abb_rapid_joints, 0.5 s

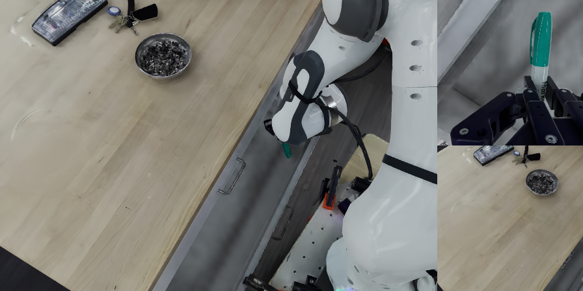R joints -46 51 0 -133 -21 184 17, 336 -278 -226, 1 3 -100, 66 75 3, 17. Camera 153 297 819, 27 -37 -89, -81 -59 0
MoveAbsJ [-45.5,50.7,0.4,-133.4,-21.2,183.9,17.4], vmax, fine, tool0;
g_MoveTo 17.2;

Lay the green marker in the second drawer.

MoveAbsJ [-44.5,60.8,-0.8,-126.6,-21.8,188.0,16.4], vmax, fine, tool0;
g_MoveTo 0.1;
